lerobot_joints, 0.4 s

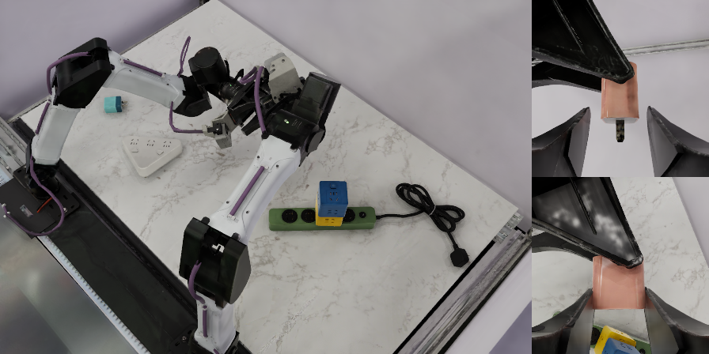R joints 14 98 102 -45 -35 -45, 415 -112 293, 45 72 -53, 89 -35 28, 42. L joints -29 121 81 56 60 92, 428 -82 285, -1 -99 14, 26 -14 -96, 49. Camera -149 -602 1175, 40 40 -83, 71 -70 0
{"right_j1.pos": 14.3, "right_j2.pos": 97.6, "right_j3.pos": 102.4, "right_j4.pos": -45.4, "right_j5.pos": -34.6, "right_j6.pos": -45.1, "right_grip.pos": 49, "left_j1.pos": -29.4, "left_j2.pos": 121.0, "left_j3.pos": 80.9, "left_j4.pos": 56.1, "left_j5.pos": 60.2, "left_j6.pos": 91.6, "left_grip.pos": 58}

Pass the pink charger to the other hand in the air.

{"right_j1.pos": 14.3, "right_j2.pos": 97.6, "right_j3.pos": 102.4, "right_j4.pos": -45.3, "right_j5.pos": -34.7, "right_j6.pos": -45.2, "right_grip.pos": 0, "left_j1.pos": -29.5, "left_j2.pos": 120.8, "left_j3.pos": 80.6, "left_j4.pos": 56.1, "left_j5.pos": 60.1, "left_j6.pos": 91.6, "left_grip.pos": 8}
